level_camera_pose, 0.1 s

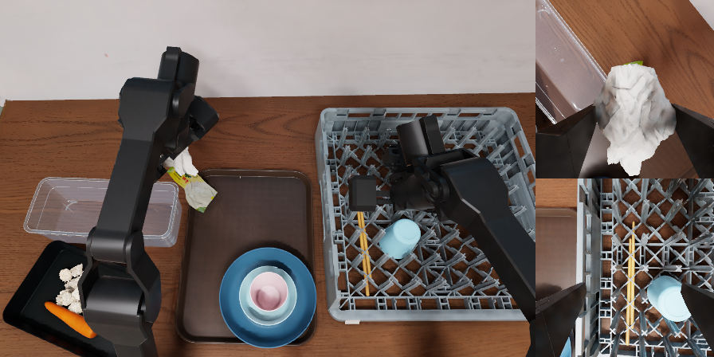R 227 642 288, -8 94 34, 100 8 1, 86. L -185 600 367, -23 94 27, 64 -6 76, 65. Camera 837, 0 89 46, 100 0 0
R557660322492594534600508501086 L454650342477594527564494576065

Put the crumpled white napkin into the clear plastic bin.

L437645338483595528582498557063
